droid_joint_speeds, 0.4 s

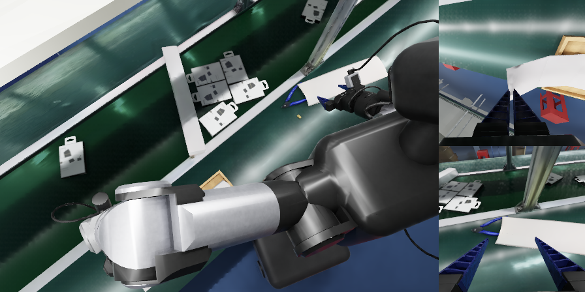R joints 25 -13 8 -135 -13 49 -93, 334 -213 97, 79 14 -60, 16 -99 -2, 103. L joints 6 122 -62 -97 111 36 84, -10 655 155, -35 24 -90, 31 -88 -35, 9. Camera 6 374 1004, 28 -11 -95, -35 -94 0

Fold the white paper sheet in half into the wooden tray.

[0.00, 0.00, 0.00, 0.00, 0.00, 0.00, 0.00, 0.00, 0.03, -0.11, 0.01, 0.19, -0.09, 0.02, -0.01, 1.00]
